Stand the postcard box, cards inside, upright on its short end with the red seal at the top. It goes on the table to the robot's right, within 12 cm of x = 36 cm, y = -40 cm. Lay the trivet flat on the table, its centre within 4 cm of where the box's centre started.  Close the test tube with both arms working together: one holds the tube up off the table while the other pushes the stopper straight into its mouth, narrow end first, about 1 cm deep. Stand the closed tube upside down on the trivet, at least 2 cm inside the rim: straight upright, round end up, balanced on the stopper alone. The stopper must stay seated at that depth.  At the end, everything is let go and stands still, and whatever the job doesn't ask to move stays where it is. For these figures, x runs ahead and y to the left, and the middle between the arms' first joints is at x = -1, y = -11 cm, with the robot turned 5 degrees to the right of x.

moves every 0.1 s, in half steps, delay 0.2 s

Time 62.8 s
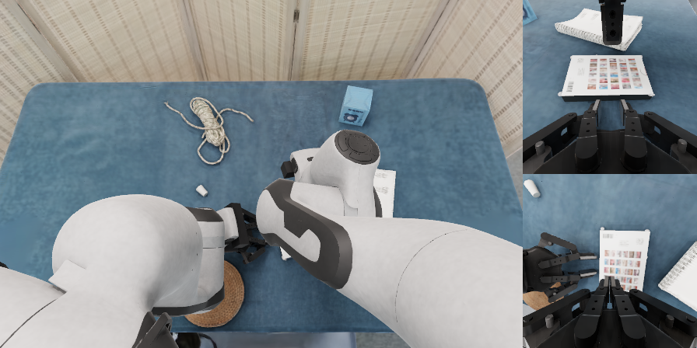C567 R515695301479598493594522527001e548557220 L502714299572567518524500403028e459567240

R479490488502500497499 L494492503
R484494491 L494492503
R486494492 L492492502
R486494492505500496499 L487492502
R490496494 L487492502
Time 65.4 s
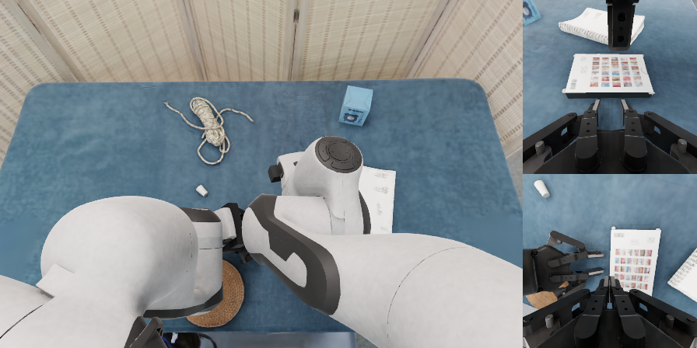C567 R510693299482598495595519527001e547556218 L500713299571568519525500403028e457566239

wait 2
R526510510 L500502504500502500500
R555520521499502497499 L501502507
R556522522 L500502509500504500500
R570532530500500496499 L499504506
R575542534500498496499 L497504505
R564542533 L495506502
R567548535502498497499 L495508502
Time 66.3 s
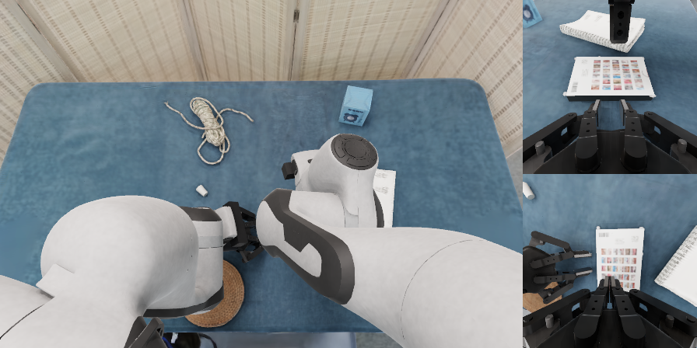C567 R518695301483598495596517524001e548556219 L501713300572567519525501403028e457566239

R571550541502498497499 L495508502
R555542537 L495508502
R544550536 L495508502
R536558534501496498499 L496508503
R521558528 L496508503
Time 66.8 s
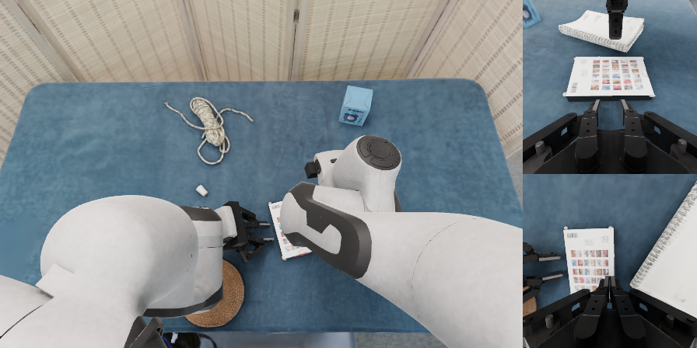C567 R531702305485599496596515523001e550559225 L501713300572567518524500403028e457566239

R512556523 L499508502
R505550521 L499508502
R498544520 L500504500
R497536519
R497532519 L500500500
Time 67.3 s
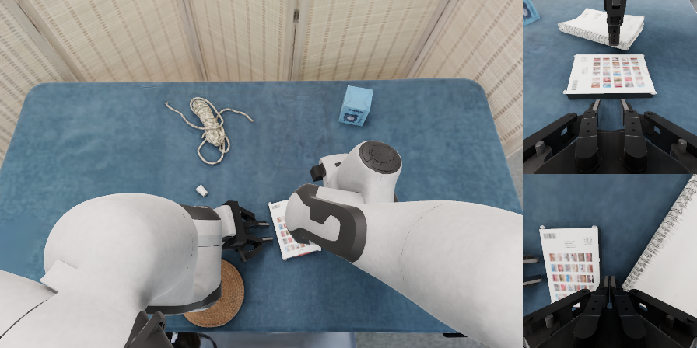C567 R534710306488599496596513524001e549562231 L500714300572567518524500403028e458567240

R497528519
R497526519
R495524518 L504498500
R495522518 L506498501
R496520516 L512498502
